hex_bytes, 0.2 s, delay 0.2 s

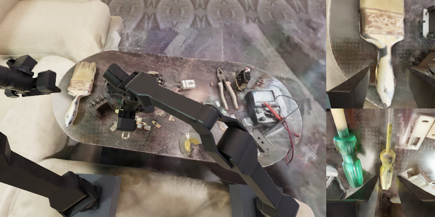R -150 560 264, -40 91 13, -5 13 -99, 23. L -392 480 300, 31 92 25, 95 -31 -4, 45. Camera 590, 0 90 44, 100 0 0

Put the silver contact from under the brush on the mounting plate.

88E8516E67697E5695BAB8008008008008008007BA
